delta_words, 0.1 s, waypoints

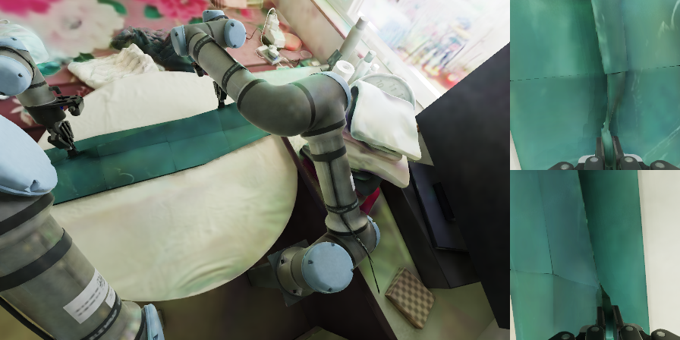R -9 680 676, 18 90 -39, -31 43 85, 10. L -481 699 384, 17 91 -38, 32 -42 -85, 11. Camera 749, 18 86 47, 98 -20 0

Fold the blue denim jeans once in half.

R up 5 away 1 tipaway 0 open 61 L up 8 away 1 tipaway 0 open 63
